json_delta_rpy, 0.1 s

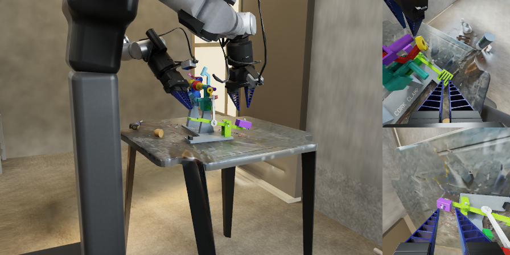R 449 -114 124, 20 6 -98, -98 3 -20, 38. L 266 -50 127, 35 -62 -71, -81 -58 11, 13. Camera -218 -1180 325, 39 90 -22, 92 -40 0

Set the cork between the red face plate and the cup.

{"right": {"position": {"x": -10.4, "y": -8.8, "z": 1.0}, "rotation": {"roll": 0.4, "pitch": -1.2, "yaw": 1.0}, "grip": 0.24}, "left": {"position": {"x": -3.4, "y": 5.9, "z": 3.0}, "rotation": {"roll": 2.0, "pitch": 1.5, "yaw": -0.1}, "grip": 0.20}}
